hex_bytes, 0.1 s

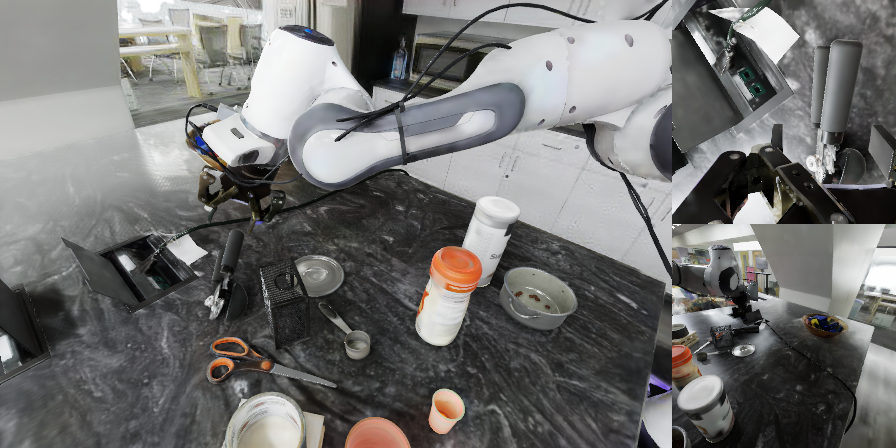R -179 359 490, -43 90 8, 90 42 13, 66. Camera 501, 2 59 81, 100 -4 0

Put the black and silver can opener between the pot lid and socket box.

8008017FB800800800478
